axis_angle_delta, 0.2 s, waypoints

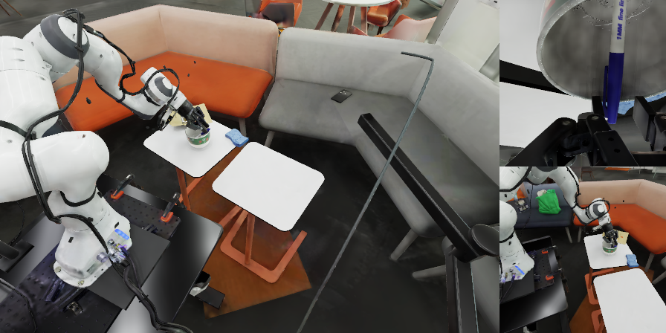R 633 30 107, 15 -61 -78, 97 24 0, 33. Camera -149 -540 939, 59 26 -76, 40 -92 0

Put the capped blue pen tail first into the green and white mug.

position: -0.5 1.6 2.8; rotation: 0.49 0.73 0.48 0.3; gripper: 3.3
